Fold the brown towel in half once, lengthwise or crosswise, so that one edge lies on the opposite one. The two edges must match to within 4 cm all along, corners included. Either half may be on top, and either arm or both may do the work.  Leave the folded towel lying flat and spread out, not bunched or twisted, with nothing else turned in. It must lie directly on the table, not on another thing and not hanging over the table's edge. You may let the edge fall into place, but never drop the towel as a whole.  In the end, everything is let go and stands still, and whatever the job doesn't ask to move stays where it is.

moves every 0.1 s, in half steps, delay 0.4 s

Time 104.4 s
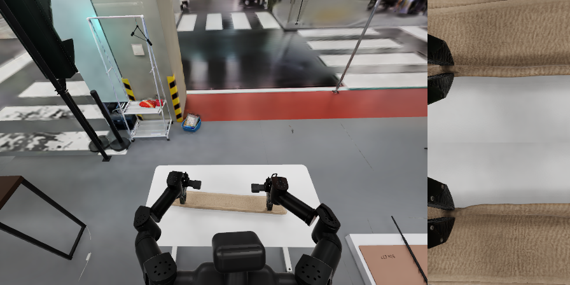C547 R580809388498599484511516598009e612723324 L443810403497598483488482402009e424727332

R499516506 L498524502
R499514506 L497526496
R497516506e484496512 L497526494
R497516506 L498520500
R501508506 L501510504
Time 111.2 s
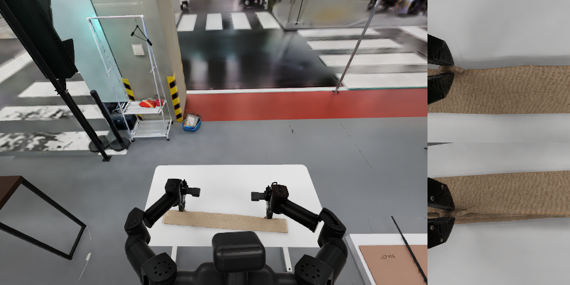C547 R579813376498599483511517598009e617724319 L442813391498598482489482402009e413726326

R499510504 L499506506
R500504500 L498504504
hold
hold
hold
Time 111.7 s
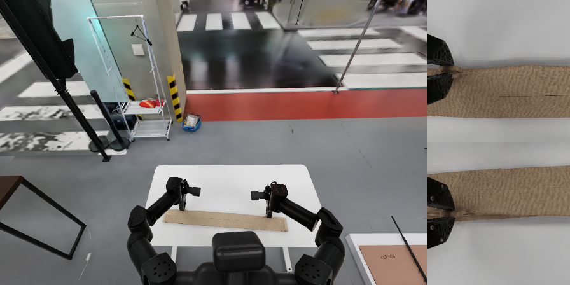C547 R579815378498599483511517598009e616725320 L442816393498598482489482402009e415725328

hold
hold
hold
hold
hold
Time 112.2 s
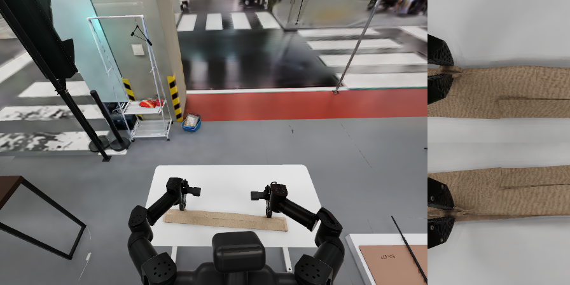C547 R579815378498599483511517598009e615725320 L442816394497598482489482402009e416725328

R500500500500500500540 L498498500500500500540
R500500500500500500540 L500500500500500500540
R500500502500500500540 L500500500500500500540
R498500502500500500534 L500500500500500500534
R498500500500500500522 L500500498500500500521
R498500500500498500513 L500500498500500500512
R500500500500500500505 L500500500500500500505
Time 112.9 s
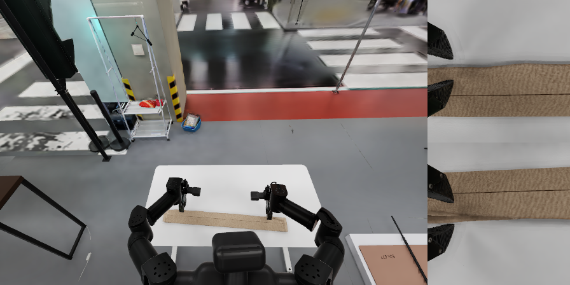C547 R580816378498599483511517598044e615725320 L442816394497598482489482402045e416725328

hold
hold
hold
hold
R500462500 L500462498
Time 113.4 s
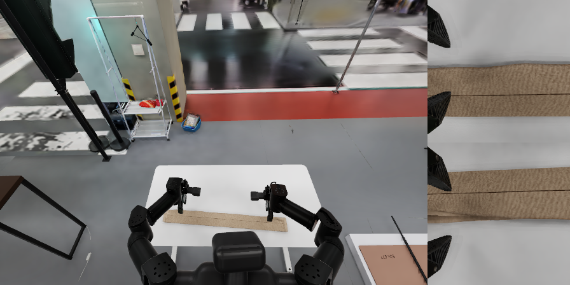C547 R579816378498599483511517598066e615725320 L442816394497598482489482402066e415725328

R500424498 L501424496
R499400490 L499400490
R497398477 L501396478
R495396461 L497396463
R494396453 L498394453
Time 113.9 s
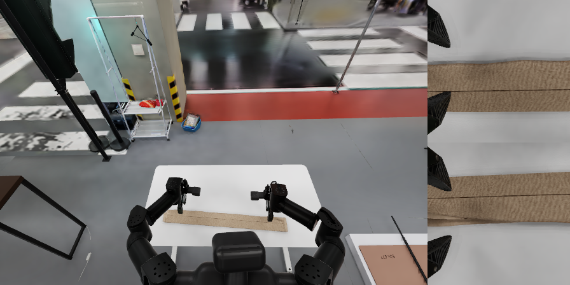C547 R579809377498598482511519598066e617722320 L442809392497598481489481402066e412723327

R496438471 L499434474e468462482
R499480494e508476499 L502476496e488478496
Re504486502
R504496502
hold
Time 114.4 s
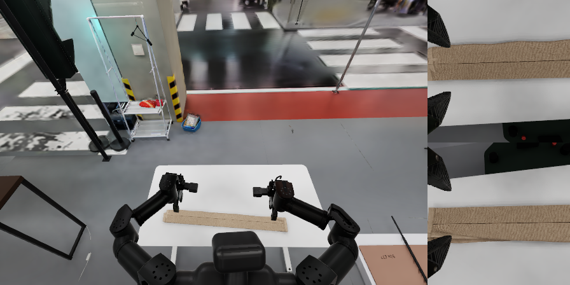C547 R578786369498599483511517598066e625713317 L441786384498598483489482402066e403714322

hold
hold
hold
hold
hold
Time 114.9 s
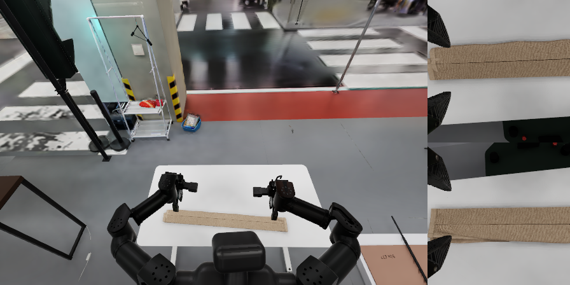C547 R578786368498599483511517598066e625711317 L441786384497598482489482402066e402712322

hold
hold
hold
hold
hold
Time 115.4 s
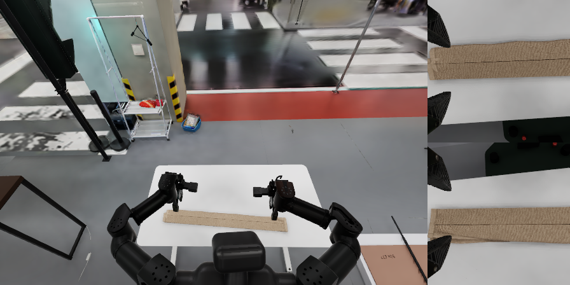C547 R578786368498599483511517598066e625711317 L441786384497598482489482402066e402712322

hold
hold
hold
hold
hold
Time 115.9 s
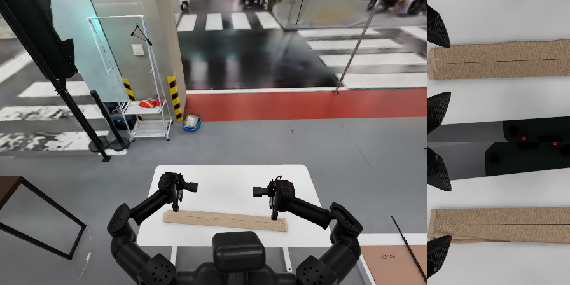C547 R578786368498599483511517598066e625711317 L441786384497598482489482402066e402712322

done
